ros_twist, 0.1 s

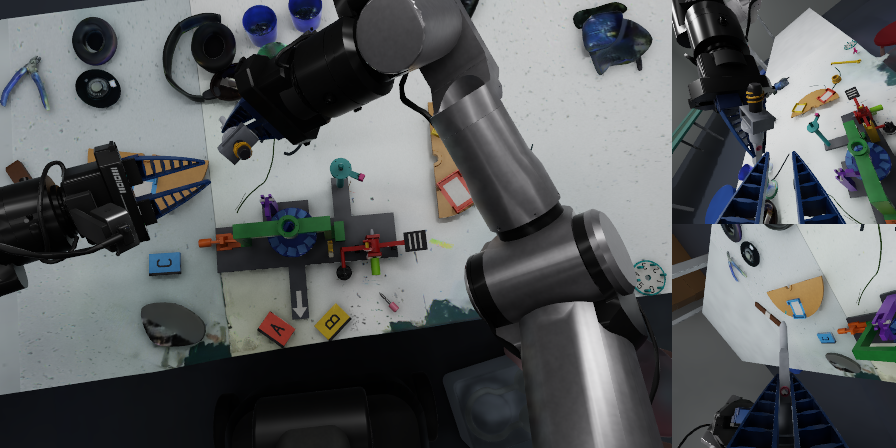R 476 53 278, -2 77 -64, -49 -56 -66, 9. L 419 99 290, 26 -93 -26, -81 -6 -59, 22. Camera 241 -57 859, 17 -2 -99, -11 -99 0

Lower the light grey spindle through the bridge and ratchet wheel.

right_twist: {linear: {x: 0.000, y: 0.000, z: 0.000}, angular: {x: 0.00, y: 0.00, z: 0.00}}
right_gripper: {position: 0.000}
left_twist: {linear: {x: -0.005, y: -0.001, z: 0.093}, angular: {x: -0.12, y: -0.27, z: 0.02}}
left_gripper: {position: 0.022}
